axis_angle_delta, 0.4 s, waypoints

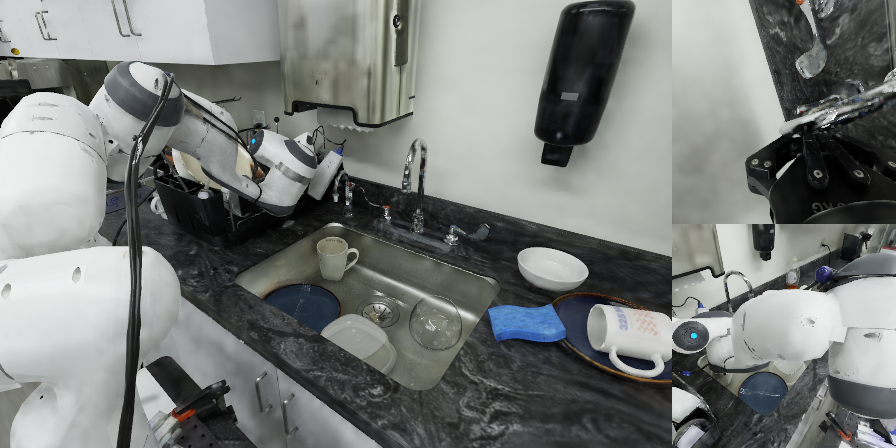R 811 310 104, 84 -11 -53, -49 27 -83, 1. Camera 1 -376 507, 66 59 -46, 66 -75 -2

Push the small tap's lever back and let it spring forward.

position: 0.9 0.2 -1.0; rotation: -0.69 -0.73 -0.06 0.8; gripper: 0.0
